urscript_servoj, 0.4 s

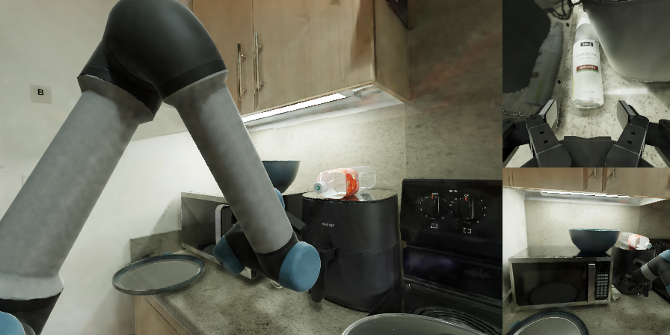R joints -201 -63 123 -185 -65 7, 643 4 95, 64 20 -74, -20 -89 -42, 70. Camera -27 -307 381, 86 51 0, 51 -86 -2
servoj([-3.5154, -1.1028, 2.1526, -3.2310, -1.1340, 0.1305])
rq_move(46)

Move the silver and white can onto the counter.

servoj([-3.4930, -1.0748, 2.1241, -3.2256, -1.1659, 0.1125])
